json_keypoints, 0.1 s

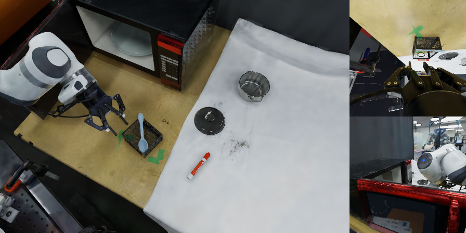R 464 23 122, -1 -76 -65, 100 -2 0, 46. Camera 347 -321 830, 34 29 -89, 65 -76 0
{"arm": {"points": [466.1, 113.4, 200.4, 431.3, 23.1, 122.0, 497.5, 21.9, 122.0]}}

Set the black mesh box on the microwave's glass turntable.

{"arm": {"points": [465.0, 102.7, 182.5, 434.9, 12.8, 103.9, 490.6, 11.4, 103.9]}}
